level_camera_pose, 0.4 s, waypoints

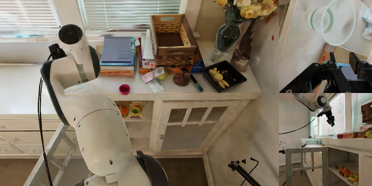R -269 597 633, -19 84 51, -34 -54 77, 32. Camera 1143, 0 79 61, 100 0 0
R433649408481584551466446577032

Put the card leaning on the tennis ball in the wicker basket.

R474658403468565569448427544031
